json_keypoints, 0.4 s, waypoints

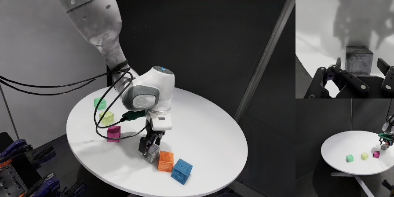R 526 -262 35, 0 0 -100, 100 1 0, 88. Camera 105 -494 517, 74 50 -45, 60 -79 11
{"arm": {"points": [525.4, -261.6, 155.0, 471.6, -261.8, 34.9, 579.4, -261.2, 35.0]}}

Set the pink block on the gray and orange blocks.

{"arm": {"points": [517.0, -221.1, 217.9, 463.5, -230.8, 98.0, 569.7, -211.3, 97.7]}}
